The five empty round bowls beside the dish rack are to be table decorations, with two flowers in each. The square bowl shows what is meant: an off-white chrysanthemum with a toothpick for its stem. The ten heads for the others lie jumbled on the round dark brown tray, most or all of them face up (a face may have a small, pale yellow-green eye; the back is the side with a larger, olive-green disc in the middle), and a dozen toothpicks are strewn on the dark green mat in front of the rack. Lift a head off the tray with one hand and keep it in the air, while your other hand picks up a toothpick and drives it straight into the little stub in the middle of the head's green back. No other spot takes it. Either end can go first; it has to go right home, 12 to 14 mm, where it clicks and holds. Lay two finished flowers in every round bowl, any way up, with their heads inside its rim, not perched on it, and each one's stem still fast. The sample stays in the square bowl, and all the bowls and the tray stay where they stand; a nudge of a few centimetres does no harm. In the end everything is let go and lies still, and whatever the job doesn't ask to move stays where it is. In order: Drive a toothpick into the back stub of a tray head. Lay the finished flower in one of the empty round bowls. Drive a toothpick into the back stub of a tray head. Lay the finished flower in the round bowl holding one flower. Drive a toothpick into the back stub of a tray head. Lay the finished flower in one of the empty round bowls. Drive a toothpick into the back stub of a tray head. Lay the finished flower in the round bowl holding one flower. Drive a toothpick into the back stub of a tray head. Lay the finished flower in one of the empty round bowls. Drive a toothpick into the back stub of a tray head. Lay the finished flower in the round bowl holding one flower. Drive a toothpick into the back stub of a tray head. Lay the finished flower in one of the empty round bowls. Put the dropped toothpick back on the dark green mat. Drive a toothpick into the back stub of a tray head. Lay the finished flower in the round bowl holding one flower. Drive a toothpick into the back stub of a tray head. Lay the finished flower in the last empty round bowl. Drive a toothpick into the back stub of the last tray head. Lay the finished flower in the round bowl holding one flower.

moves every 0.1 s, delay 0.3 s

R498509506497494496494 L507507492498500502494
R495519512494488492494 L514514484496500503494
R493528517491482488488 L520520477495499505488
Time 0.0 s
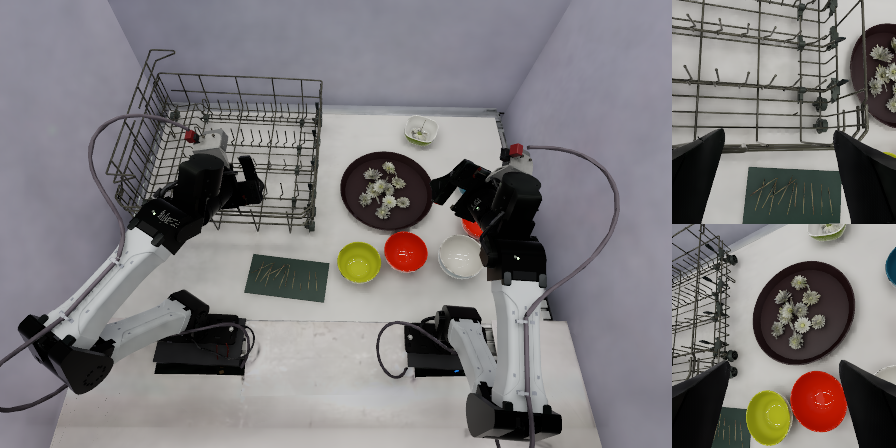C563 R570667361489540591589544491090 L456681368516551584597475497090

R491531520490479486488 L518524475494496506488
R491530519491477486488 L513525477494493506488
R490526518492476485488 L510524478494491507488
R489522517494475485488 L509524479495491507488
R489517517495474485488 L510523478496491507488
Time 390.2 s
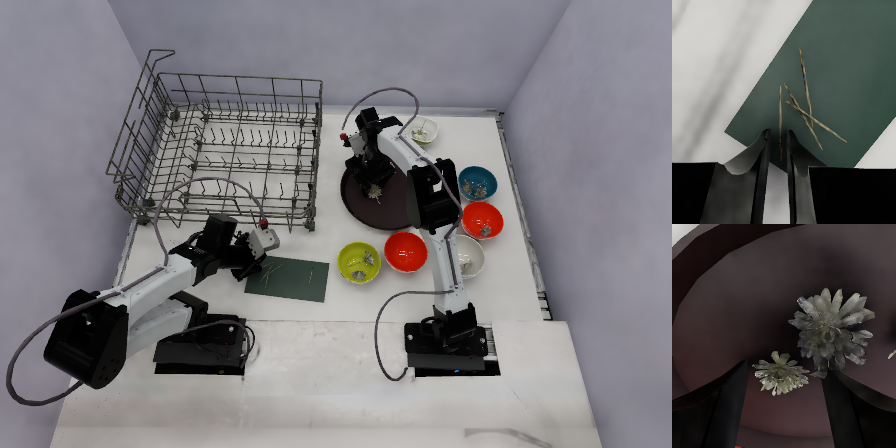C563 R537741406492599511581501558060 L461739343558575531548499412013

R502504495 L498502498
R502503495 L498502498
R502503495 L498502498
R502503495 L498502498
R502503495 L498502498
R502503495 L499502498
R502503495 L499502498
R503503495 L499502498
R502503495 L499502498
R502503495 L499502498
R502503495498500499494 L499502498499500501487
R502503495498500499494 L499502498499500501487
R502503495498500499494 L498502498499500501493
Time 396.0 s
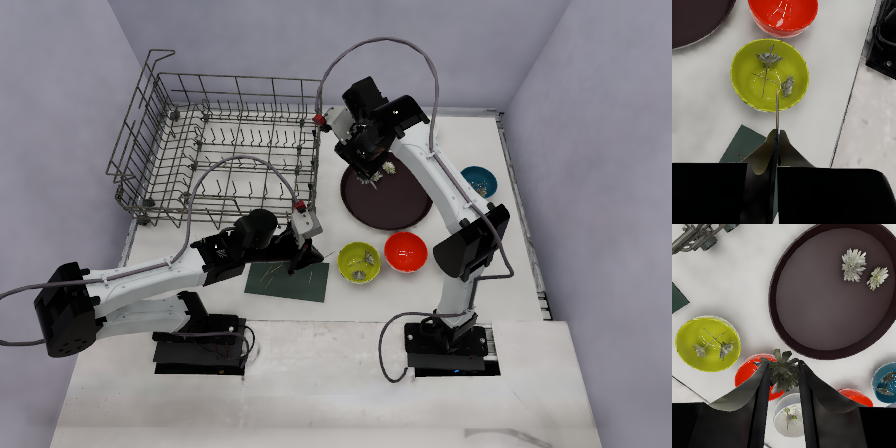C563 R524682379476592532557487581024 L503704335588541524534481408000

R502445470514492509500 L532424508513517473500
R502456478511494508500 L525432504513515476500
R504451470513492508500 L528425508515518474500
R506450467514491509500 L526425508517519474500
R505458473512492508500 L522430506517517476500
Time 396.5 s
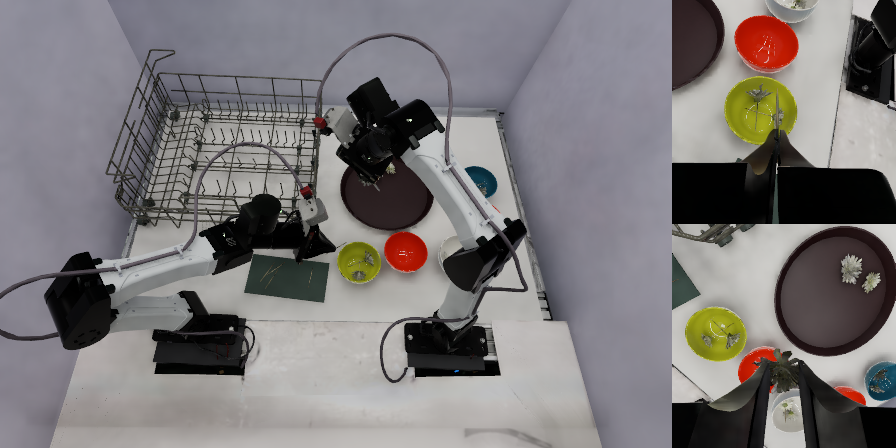C563 R524673372470588536552483584024 L510696339594531516523478405000

R507456471512492508500 L518432505518517477500
R507458473512493508500 L516435502518517478500
R508458468512491508500 L515434507520519477500
R511454463514490510500 L514436509522519477500
R514454463514491510500 L511438508522520478500
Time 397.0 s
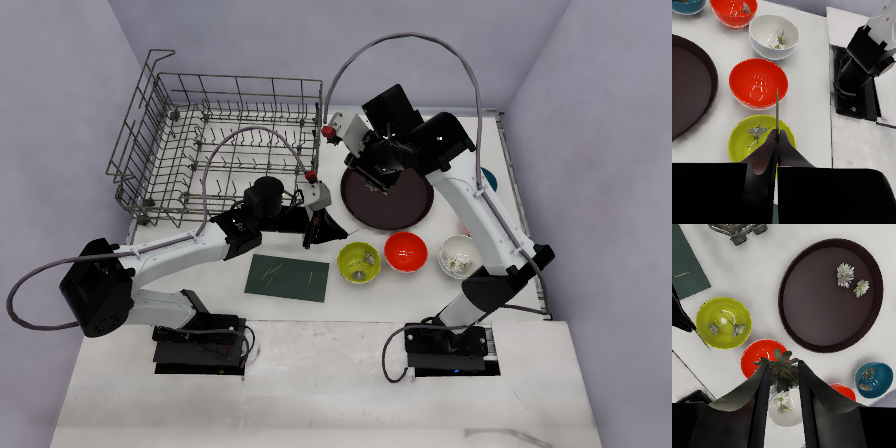C563 R526663363464584541546478586024 L516689342598519506510480403000

R515458462515490511500 L508439508525522478500
R513463464515488511500 L505440509528524478500
R504480478516487511500 L500447512531525479500
R494490492518486512500 L496454512532525481500
R484497506517487513500 L494460506530523483500
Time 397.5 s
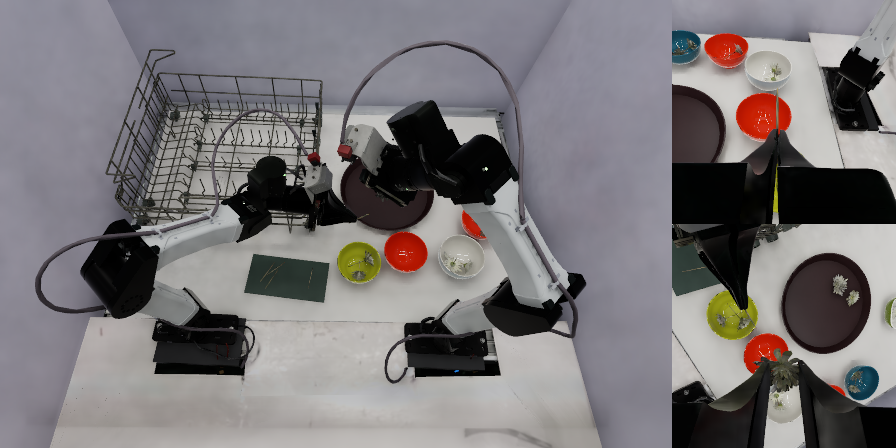C563 R531652349454576545537471588024 L521680349599505491492489401000

R476492514517488514500 L494463500527520486500
R474484518516490515500 L494466496524516487500
R477480517515492514500 L494468495521513489500
R482477513514494514500 L494471497519511490500
R485475510513494513500 L495474499517509491500
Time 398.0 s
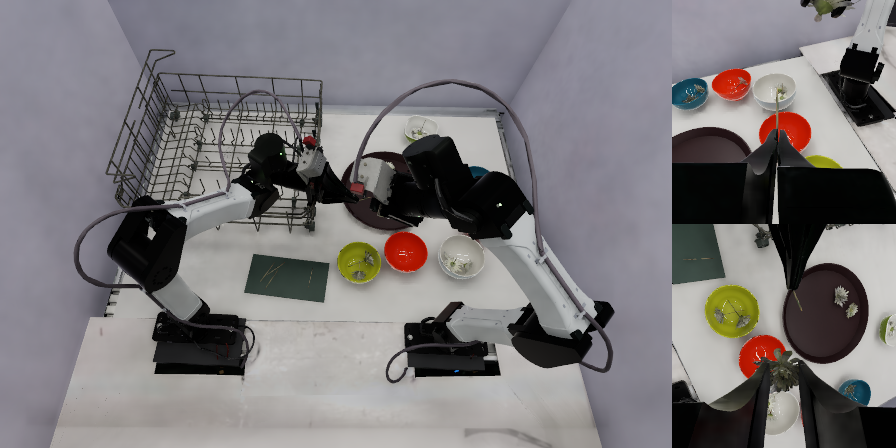C563 R532660345447572544526464590024 L521675357596497472472509404000

R487475508512495513500 L496475500516508491500
R488475508511495512500 L496476500516507492500
R488477507511495512500 L496476501515507492500
R489476506510496511500 L495475500514506492500
R490474505510496511500 L496476500513506493500
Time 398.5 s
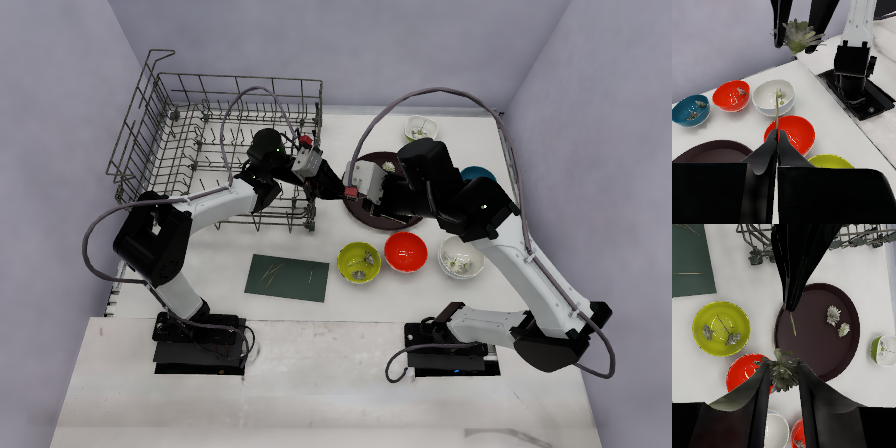C563 R528663348442568545523460589024 L520674357593495465466517408000

R492471503509497511500 L496478499512505494500
R493471503509497511500 L497477498511504494500
R494472502508498510500 L497478498510504494500
R494472501508498510500 L497479498510503494500
R495475501507498508500 L497480499509503495500
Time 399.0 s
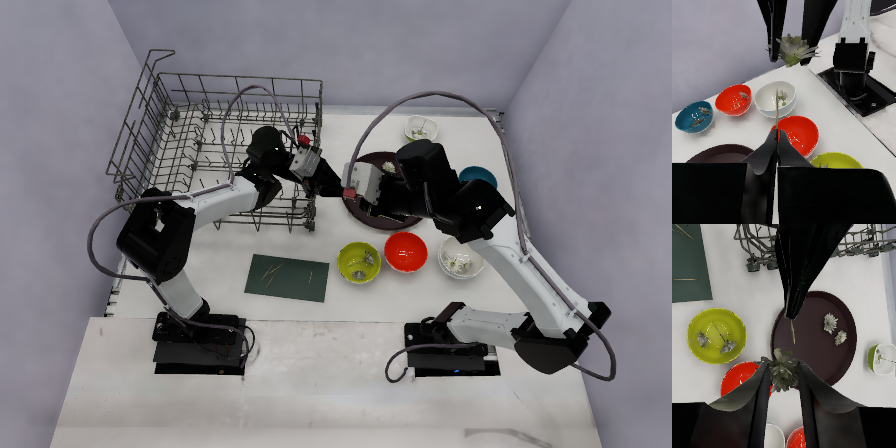C563 R526664350440566546522458588024 L520673358592495461463523410000

R496480501505499506500 L498486499506502497500
R497486501503499504500 L498492498503501498500
R498491502502500502500 L499497498
R499495501 L499499498
hold
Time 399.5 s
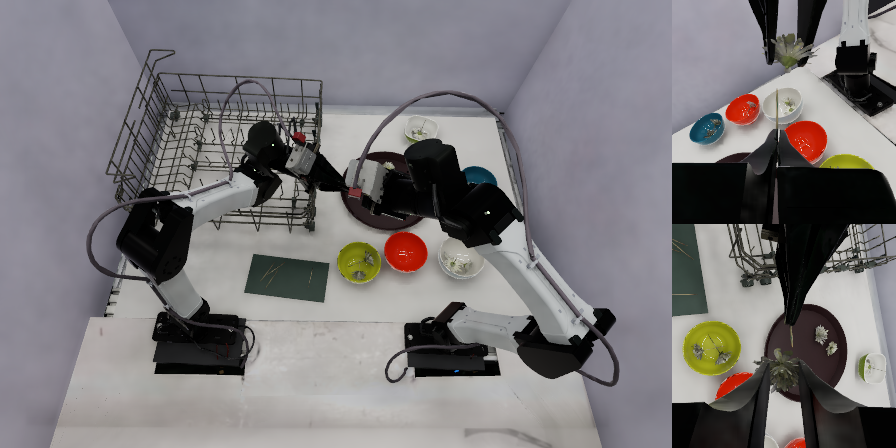C563 R525659350435559548523455586024 L519668358591494458462531413000

L499502499
R501502500 L499502499
R501503500 L499502499
R501503500 L499502499
R501503500
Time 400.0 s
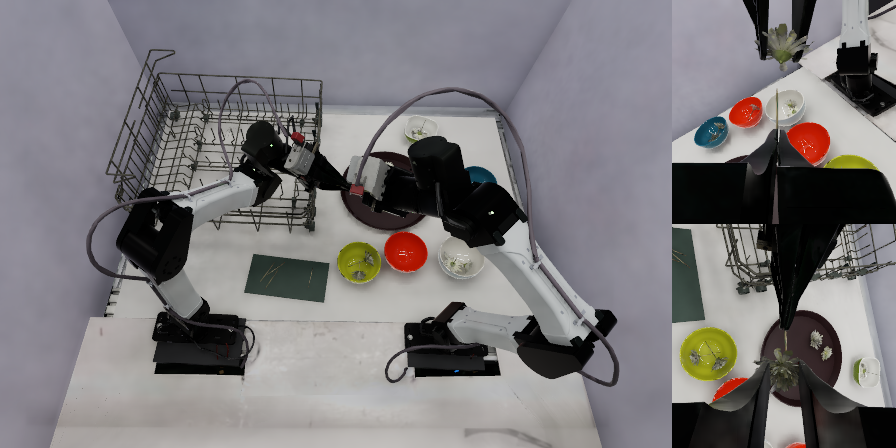C563 R525656350433556549524454585023 L519667358590494457462534414000

R501503500
R501503500
R501503500 L500498500
R501502500 L500498500
R501502500
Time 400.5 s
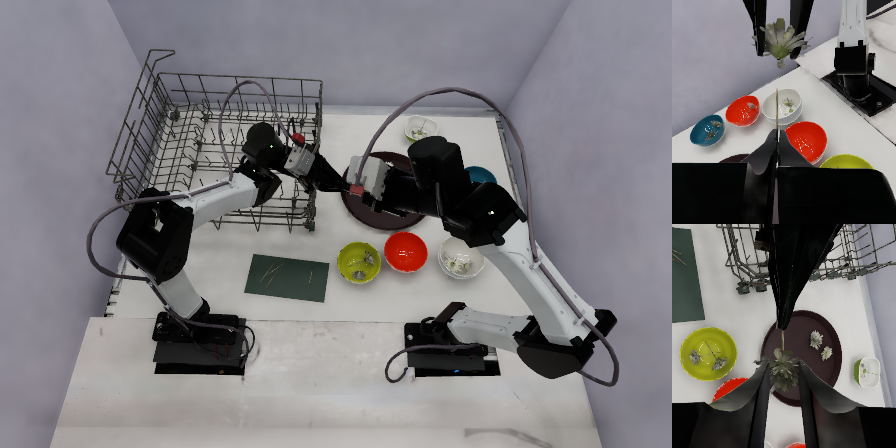C563 R525656350433556549524454586023 L519668357590494457461532413000

R501502500
hold
hold
hold
hold
R501500500495505504500
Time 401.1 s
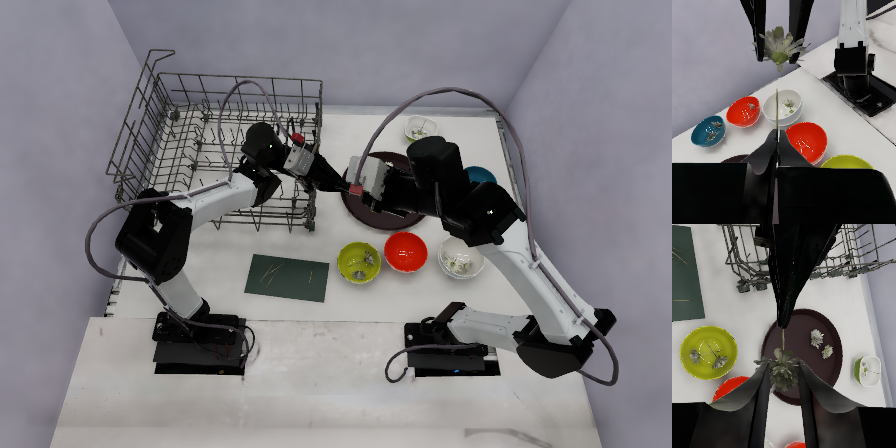C563 R525657351434557549524454586023 L519668357590494457461532414000

R501500501490509507500
R501500501485514510500
R501499501483516512500
R500500500482517513500
R501500499481518514500
R500499499480518514500
R500499499480518515500
R499499499480518515500
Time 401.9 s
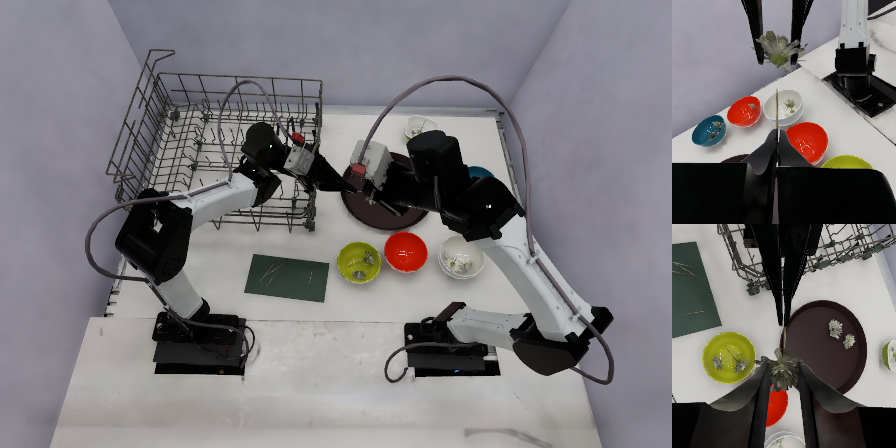C563 R525657351436558550541470586023 L519667357590494458462532413000

R499500497480517515500
R498499497480517515500
R497499497480517516500
R497499497480517516500
R496500498480516516500
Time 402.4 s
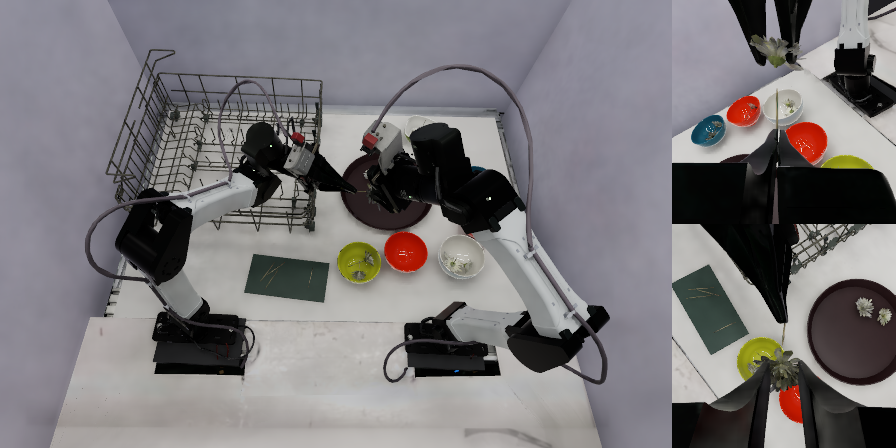C563 R527658352439560552562494578023 L519668357590494458462532413000

R496500498480516515500
R495500499480516515500
R495500498480516515500
R496500499480517516500
R496500499480517516500
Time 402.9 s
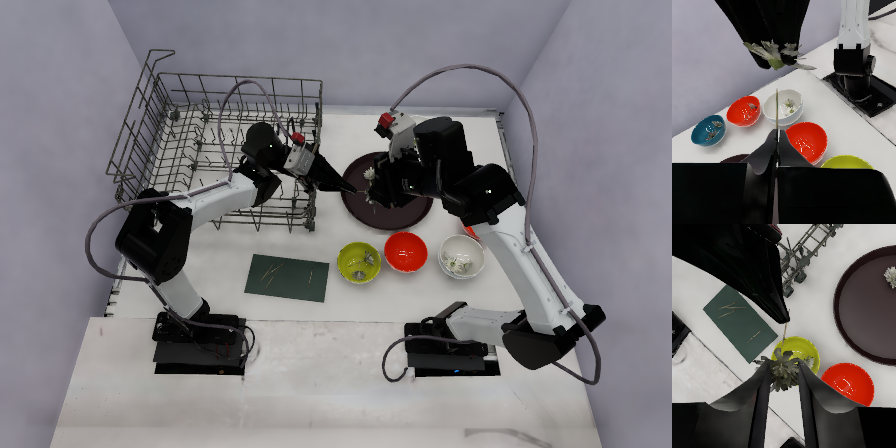C563 R527659353441562552576520562023 L519668357590494458462532413000

R496500499480517516500
R495500498485512512500
R495500497489507508500
R496500497494503505500
R497500497496501504500
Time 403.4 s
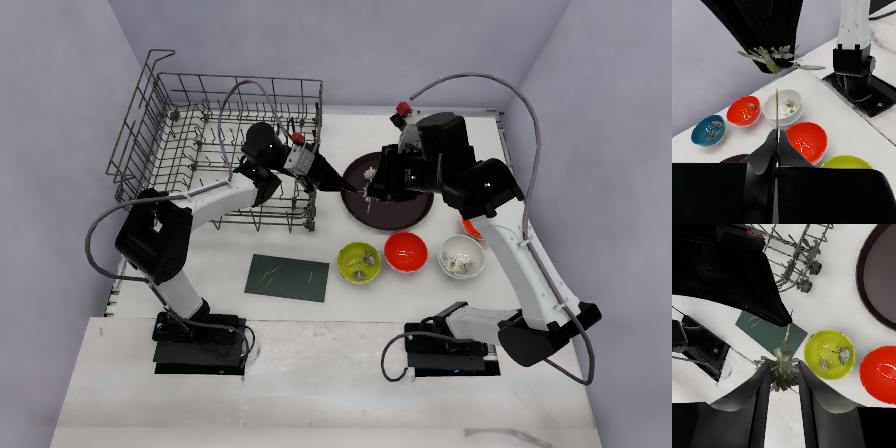C563 R527659354442564551582542539023 L519668357590494458462532413000

R497499497497500503500
R498499497498500503500
R498499498
hold
hold
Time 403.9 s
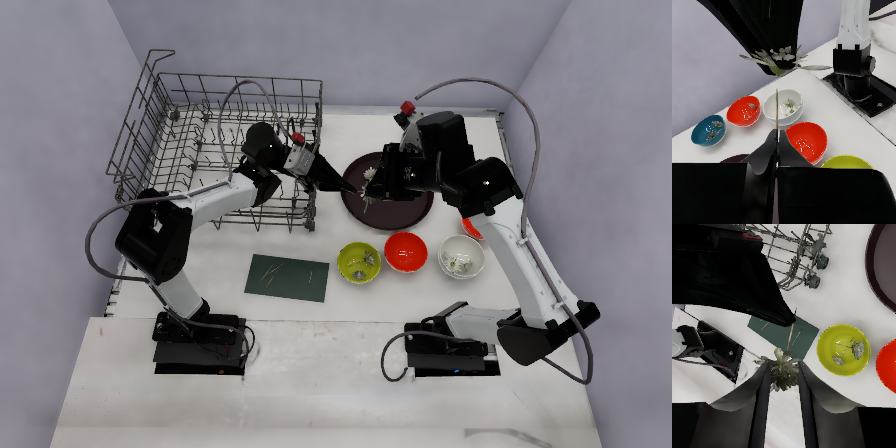C563 R526659353442564550581548533023 L519668357590494458462532413000

hold
hold
hold
R502502502500500499500
R503502504499500498500
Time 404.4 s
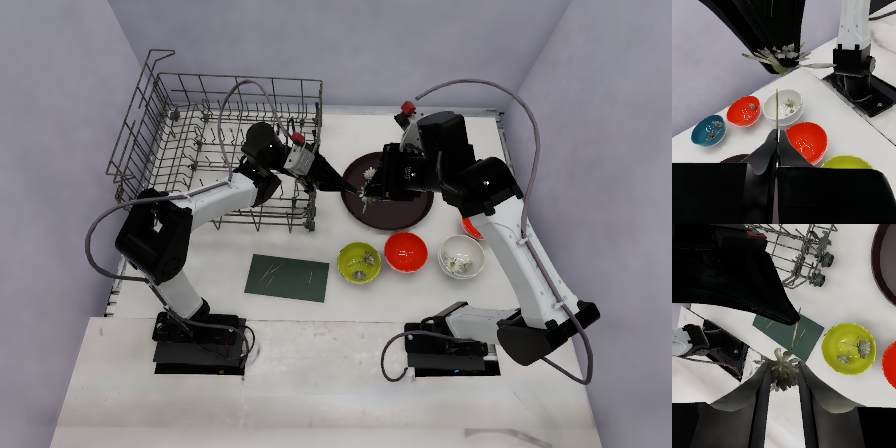C563 R525659353441564549581550532023 L519668357590494458462532413000

R502502503
R501502502
hold
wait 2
R499501501
R499502502
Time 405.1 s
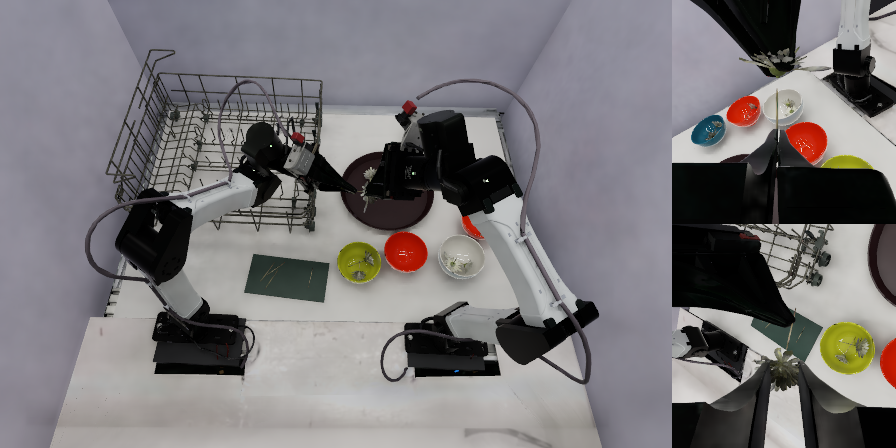C563 R526660354442565549581550530023 L519668357590494458462532413000

R498504503499499498500
R498505504
R498506505498499498500
R498506504
R498505504499500498500
R499505504
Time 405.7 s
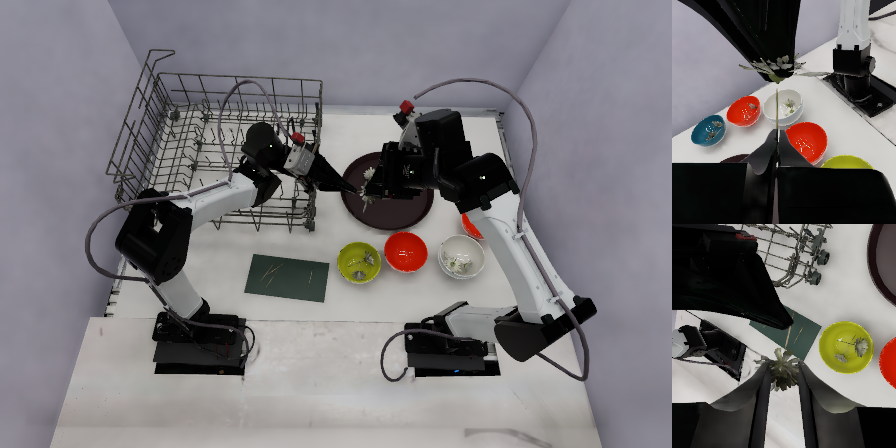C563 R526661355442566548582550530023 L519668357590494458462532413000

R498506505499500497500
R498507506499500497500
R498506505
R500504504
R500504503
